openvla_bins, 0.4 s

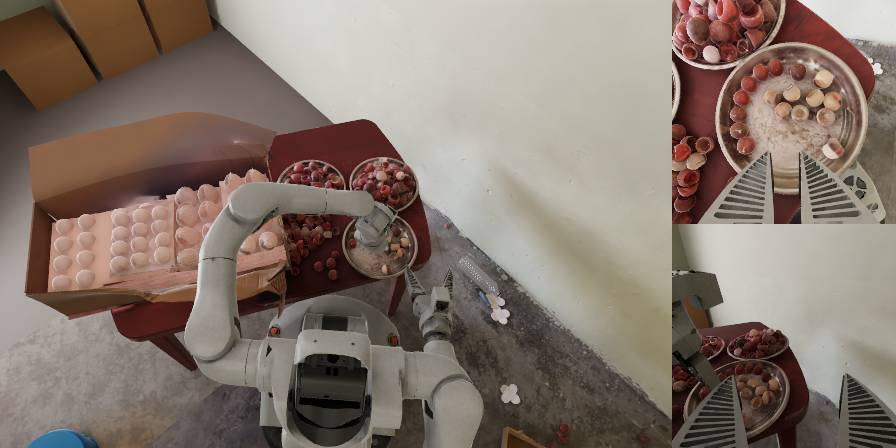R 276 138 1228, 8 -63 77, 100 9 -2, 119. L 117 77 1369, 5 26 96, 78 59 -20, 31. Camera 1328, 2 -50 -87

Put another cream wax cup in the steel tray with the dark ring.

128 128 128 128 128 128 253 127 129 129 127 127 129 64
